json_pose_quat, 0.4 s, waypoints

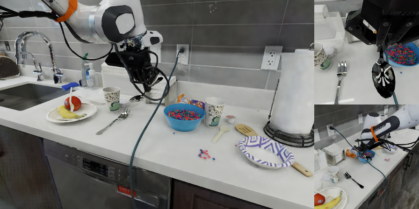R 629 71 175, 33 4 -94, 12 -99 0, 9. Camera 149 -381 385, 70 59 -39, 64 -77 0
{"arm": {"position": [0.629, 0.071, 0.175], "rotation": [0.011, -0.984, -0.058, -0.170], "gripper": 0.009}}

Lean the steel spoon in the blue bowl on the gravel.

{"arm": {"position": [0.762, -0.018, 0.117], "rotation": [0.011, -0.984, -0.059, -0.168], "gripper": 0.000}}
